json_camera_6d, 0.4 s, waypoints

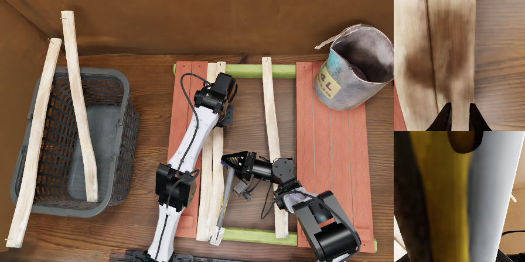R 88 91 999, -94 -25 23, -11 -44 -89, 36. L 75 -35 1099, 13 18 98, 99 4 -14, 13. Camera 1128, -13 -26 -96
{"right": {"position": [0.088, 0.091, 0.999], "rotation": [-0.322, 0.866, -0.384, -0.109, -0.437, -0.893], "gripper": 0.036}, "left": {"position": [0.075, -0.035, 1.099], "rotation": [0.068, -0.983, 0.169, 0.989, 0.045, -0.139], "gripper": 0.013}}

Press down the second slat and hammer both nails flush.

{"right": {"position": [0.079, 0.086, 0.990], "rotation": [-0.295, 0.899, -0.322, -0.108, -0.367, -0.924], "gripper": 0.000}, "left": {"position": [0.075, -0.035, 1.098], "rotation": [0.068, -0.983, 0.168, 0.989, 0.045, -0.139], "gripper": 0.012}}
